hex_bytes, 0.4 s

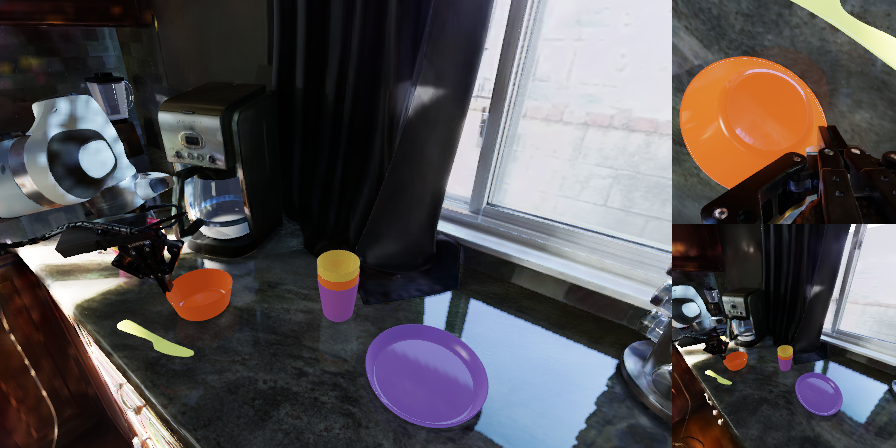R -318 424 539, 21 98 2, -97 21 -8, 2. Camera 480, 0 47 88, 100 -1 0

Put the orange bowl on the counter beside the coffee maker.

8087FD8078037F7804FFF
